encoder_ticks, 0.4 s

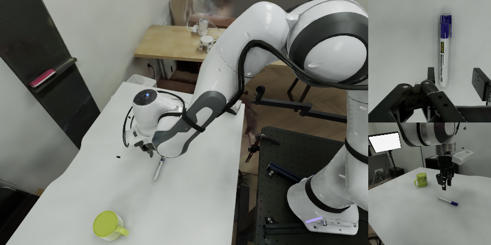R joints -20 32 16 -118 -15 149 -83, 587 -27 110, 0 0 -100, -100 0 0, 45. Camera 373 317 830, 17 -60 -78, -96 -27 0
1826,2409,2234,702,1881,3744,1109,45

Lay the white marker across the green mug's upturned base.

1837,2443,2220,712,1867,3769,1116,45
